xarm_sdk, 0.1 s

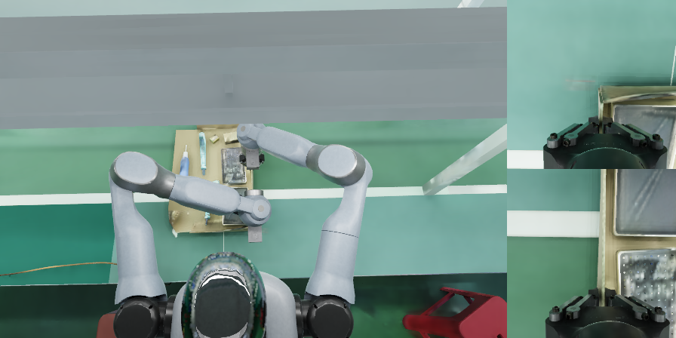R 537 -39 31, 1 1 -100, -3 100 1, 9. L 336 -43 36, 18 2 -98, -3 100 1, 5. Camera 19 -48 1285, 38 0 -92, -1 -100 -1
right.set_servo_cartesian([536.6, -39.5, 30.7, 179.3, 0.5, -178.5])
right.set_gripper_position(71)
left.set_servo_cartesian([335.9, -43.2, 35.5, 179.2, 10.4, -178.7])
left.set_gripper_position(43)

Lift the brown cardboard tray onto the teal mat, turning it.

right.set_servo_cartesian([532.4, -37.4, 25.3, 179.5, -0.2, -178.0])
right.set_gripper_position(0)
left.set_servo_cartesian([331.6, -42.0, 28.2, 179.1, 10.0, -178.6])
left.set_gripper_position(0)
